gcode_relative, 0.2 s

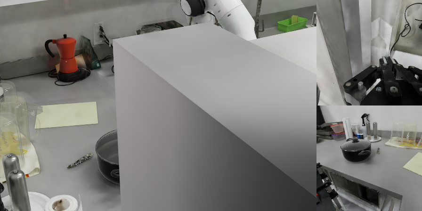R 101 -427 -71, 32 -33 -89, -32 84 -43, 9. Camera 570 1456 1025, -11 -87 -48, -99 13 0

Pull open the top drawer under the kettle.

G91 G1 X-1.1 Y4.3 Z0.1 A1.7 B1.9 C-0.2 S0.0
